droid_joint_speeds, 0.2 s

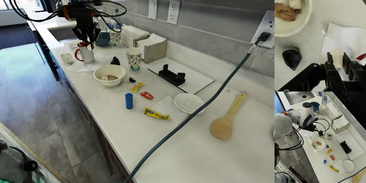R joints -3 7 18 -126 -1 133 -7, 527 147 139, -1 3 -100, -40 91 3, 18. Camera 80 -399 393, 66 40 -64, 51 -86 0

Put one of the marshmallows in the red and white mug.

[0.13, 0.17, 0.02, 0.30, -0.09, -0.13, 0.18, 0.79]
